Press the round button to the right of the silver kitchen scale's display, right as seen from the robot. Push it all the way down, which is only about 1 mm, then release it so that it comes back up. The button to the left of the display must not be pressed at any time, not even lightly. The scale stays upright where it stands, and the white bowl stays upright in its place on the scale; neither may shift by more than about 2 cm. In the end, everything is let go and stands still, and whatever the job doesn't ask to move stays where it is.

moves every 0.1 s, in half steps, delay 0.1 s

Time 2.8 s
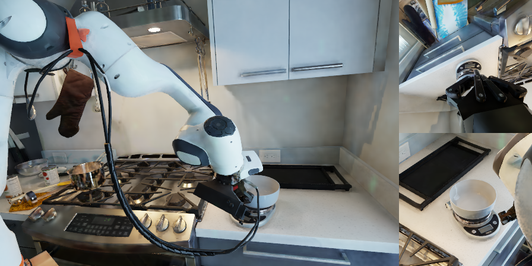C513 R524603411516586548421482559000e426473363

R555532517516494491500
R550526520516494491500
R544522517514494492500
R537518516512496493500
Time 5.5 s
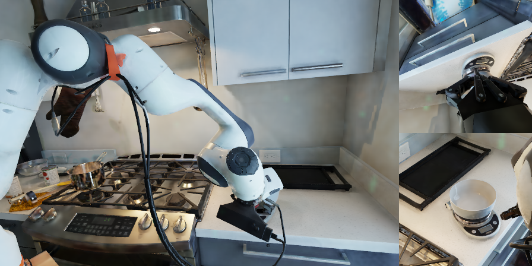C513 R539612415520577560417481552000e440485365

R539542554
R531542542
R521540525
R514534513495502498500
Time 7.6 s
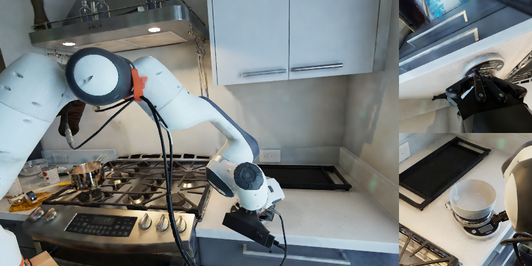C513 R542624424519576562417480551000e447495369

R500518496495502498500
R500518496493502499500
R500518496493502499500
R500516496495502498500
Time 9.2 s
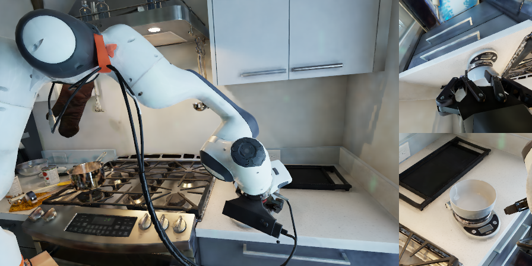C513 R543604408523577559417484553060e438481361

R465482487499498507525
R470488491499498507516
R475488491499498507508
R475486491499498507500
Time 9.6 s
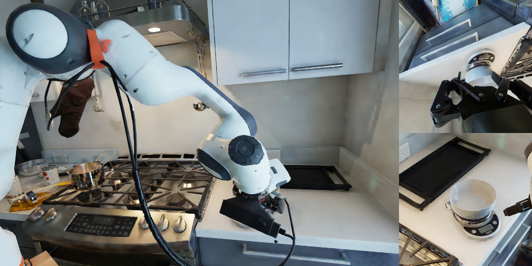C513 R541603407522577560417483553089e436479360

R479484491
R485486494
R491490496
R497498499
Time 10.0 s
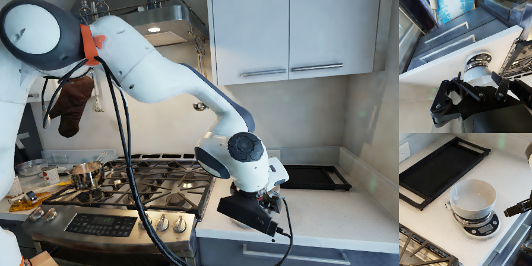C513 R538602406520578560417481552089e434478359

hold
R503506501
R504506503
R505504502
R505504502
R505504502
R505504502
R505504502
R505504502
R505504502
R505504502
R505502502
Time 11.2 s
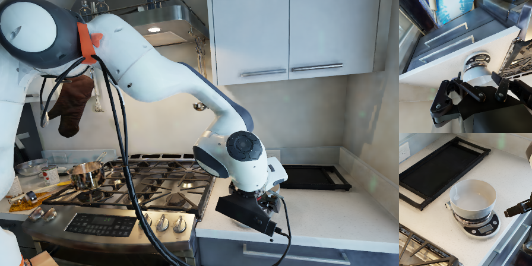C513 R537601406520578560417481552089e434477359

R505500502
hold
hold
hold
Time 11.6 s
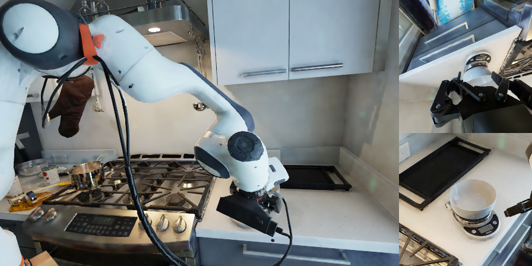C513 R538602406520578560417481552089e434478359

hold
hold
hold
hold
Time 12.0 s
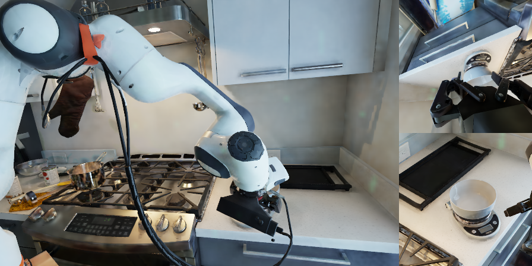C513 R538602406520578560417481552089e434478359

hold
hold
hold
hold
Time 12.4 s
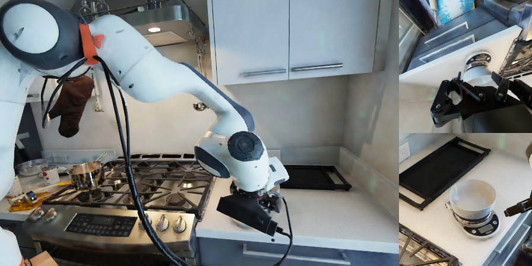C513 R538602406520578560417481552089e434478359

hold
hold
hold
hold
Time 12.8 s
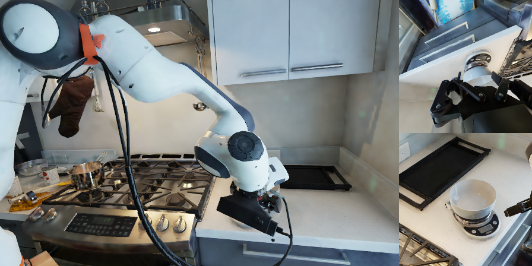C513 R538602406520578560417481552089e434478359

done
